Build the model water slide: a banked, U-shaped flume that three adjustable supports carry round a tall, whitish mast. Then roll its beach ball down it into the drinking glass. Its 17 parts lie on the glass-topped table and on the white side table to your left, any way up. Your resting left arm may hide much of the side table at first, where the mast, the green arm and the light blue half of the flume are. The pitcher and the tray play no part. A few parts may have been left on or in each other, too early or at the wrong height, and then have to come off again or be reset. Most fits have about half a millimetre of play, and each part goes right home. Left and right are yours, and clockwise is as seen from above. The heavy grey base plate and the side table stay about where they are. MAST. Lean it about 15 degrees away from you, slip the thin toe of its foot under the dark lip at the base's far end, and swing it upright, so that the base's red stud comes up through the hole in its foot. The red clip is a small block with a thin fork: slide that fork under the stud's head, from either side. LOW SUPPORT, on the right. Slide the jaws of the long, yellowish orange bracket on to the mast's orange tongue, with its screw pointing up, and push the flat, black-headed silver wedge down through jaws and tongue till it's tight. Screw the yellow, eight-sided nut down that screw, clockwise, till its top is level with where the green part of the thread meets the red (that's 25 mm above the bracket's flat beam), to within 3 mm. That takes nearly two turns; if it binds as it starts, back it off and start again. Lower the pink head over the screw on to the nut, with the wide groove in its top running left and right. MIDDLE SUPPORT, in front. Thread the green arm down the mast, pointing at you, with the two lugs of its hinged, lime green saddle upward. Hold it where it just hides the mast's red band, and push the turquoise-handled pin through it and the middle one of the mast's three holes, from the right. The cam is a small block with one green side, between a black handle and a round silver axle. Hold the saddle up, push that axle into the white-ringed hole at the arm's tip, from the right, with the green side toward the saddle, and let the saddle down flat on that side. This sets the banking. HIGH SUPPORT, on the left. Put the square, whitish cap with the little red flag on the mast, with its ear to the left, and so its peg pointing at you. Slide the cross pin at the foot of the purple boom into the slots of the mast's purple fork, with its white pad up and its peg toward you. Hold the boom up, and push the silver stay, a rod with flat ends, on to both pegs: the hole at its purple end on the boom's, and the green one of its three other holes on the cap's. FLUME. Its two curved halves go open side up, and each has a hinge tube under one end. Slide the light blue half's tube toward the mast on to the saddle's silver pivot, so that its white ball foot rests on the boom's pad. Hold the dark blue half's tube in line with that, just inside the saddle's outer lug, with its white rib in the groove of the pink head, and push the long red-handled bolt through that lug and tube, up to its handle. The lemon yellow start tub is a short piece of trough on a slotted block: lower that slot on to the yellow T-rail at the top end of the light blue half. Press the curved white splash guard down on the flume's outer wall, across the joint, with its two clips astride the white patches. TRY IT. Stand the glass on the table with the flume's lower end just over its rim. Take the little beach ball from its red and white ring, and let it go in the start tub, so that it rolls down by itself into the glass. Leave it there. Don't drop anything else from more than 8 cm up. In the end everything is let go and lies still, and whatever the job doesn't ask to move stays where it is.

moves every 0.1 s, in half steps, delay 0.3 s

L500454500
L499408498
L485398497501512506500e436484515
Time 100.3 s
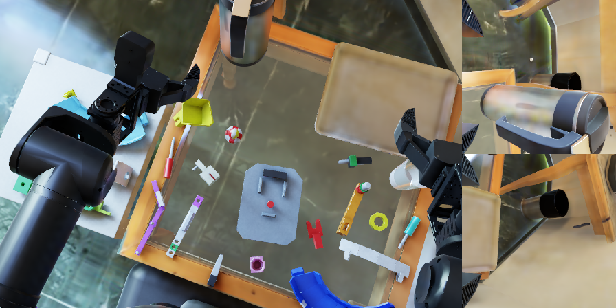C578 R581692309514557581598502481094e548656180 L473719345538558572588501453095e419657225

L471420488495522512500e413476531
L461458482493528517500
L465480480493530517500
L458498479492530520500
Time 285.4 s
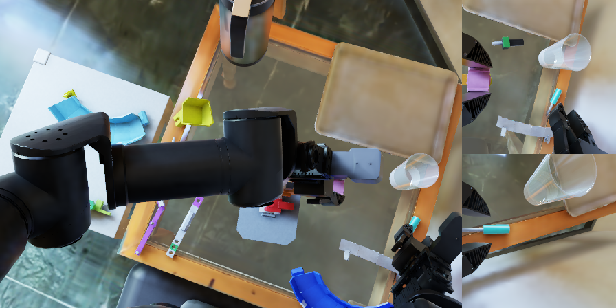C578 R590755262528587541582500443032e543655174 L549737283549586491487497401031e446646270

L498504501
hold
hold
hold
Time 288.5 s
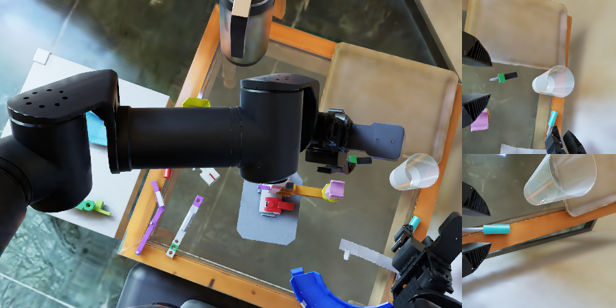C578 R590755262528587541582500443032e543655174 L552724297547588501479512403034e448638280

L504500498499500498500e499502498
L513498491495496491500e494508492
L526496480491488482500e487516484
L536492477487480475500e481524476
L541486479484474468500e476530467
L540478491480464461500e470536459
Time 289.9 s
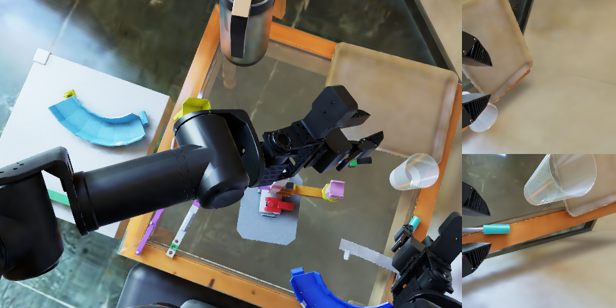C578 R590755262528587541582500443032e543655174 L557715310577553537555476420034e434652259

L201618530461392507500e444508421
L183618483461394511500e445502425
L184612436461398516500e449496427
L198596394460404518500e454492432
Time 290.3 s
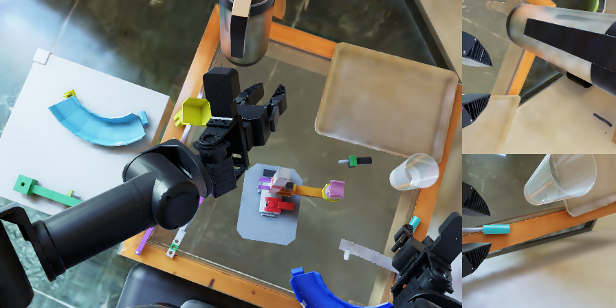C578 R590755262528587541582500443032e543655174 L509731330535563569591460491034e423656244

L225576367463412519500e455488440
L262552357467422519500e460486449
L306534359471434517500e467486454
L349518377475448513500e472488463
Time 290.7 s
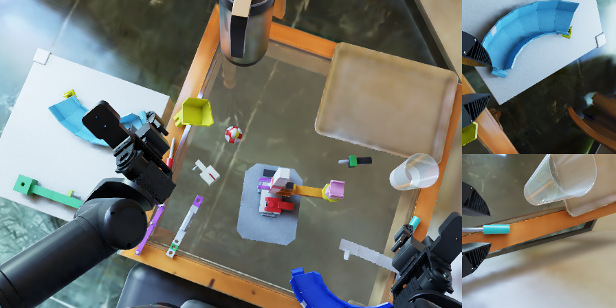C578 R590755262528587541582500443032e543655174 L446752315478582552573478564034e414656230

L393508406482462509500e477488473
L440502445492478506500e488494486
L478500480496492502500e496498493
L493500495
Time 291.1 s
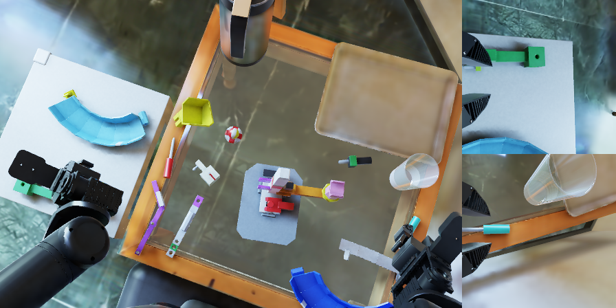C578 R590755262528587541582500443032e543655174 L409759288452586519539501592034e407653222

hold
hold
hold
R498510501e503502505
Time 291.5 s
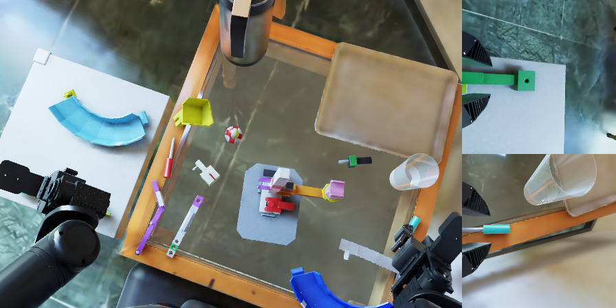C578 R590755262528587541582500443032e543655174 L404759284450585514533504594034e406652220

R498530501e511504512
R499536498e514504515
R504520495e513502507
R507504496
R506500499
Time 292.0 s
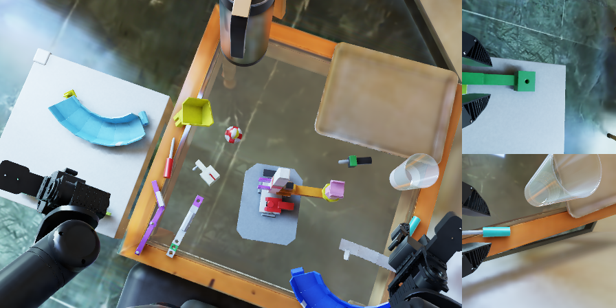C578 R589759262528587541582501443032e544655175 L404759284450585514533504594034e406652220

R507500496
R507500496
R507498496
R504500498
hold
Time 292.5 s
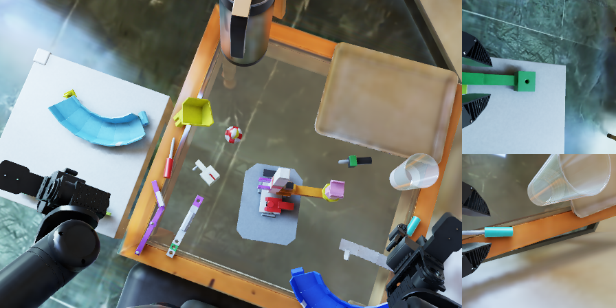C578 R590760262528587541582501443032e545655176 L404759284450585514533504594034e406652220

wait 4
R505512504e505502513
R514536518e513508538
R516552528e521510559
R514542522e519506551
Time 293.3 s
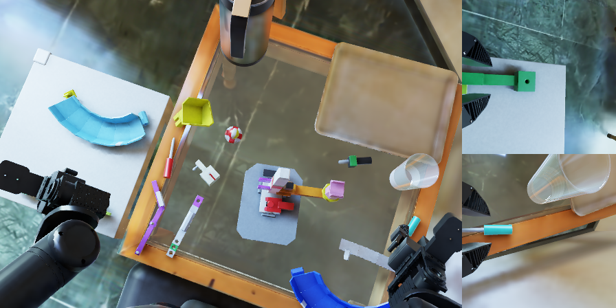C578 R590761262528587541582500443032e546655177 L404759284450585514533504594034e406652220

R505520509e509502522
R501504502
hold
hold
